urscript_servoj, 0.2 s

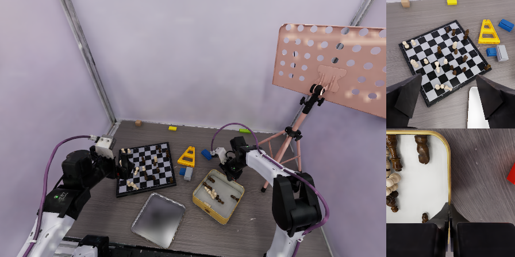R joints 16 108 79 -45 -15 -39, 360 -174 57, 17 33 -93, 85 -53 -3, 2. L joints 0 42 46 -25 11 2, 277 273 247, 91 -20 -37, -19 -98 6, 86. Camera -89 -22 828, 71 5 -71, 9 -100 3
servoj([0.2864, 1.8836, 1.3711, -0.7907, -0.2644, -0.6873]) # right
rq_move(249) # right
servoj([0.0052, 0.7407, 0.7952, -0.4389, 0.1993, 0.0270]) # left
rq_move(0) # left

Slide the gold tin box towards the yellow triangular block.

servoj([0.2529, 1.9165, 1.4182, -0.7654, -0.2090, -0.5758]) # right
rq_move(255) # right
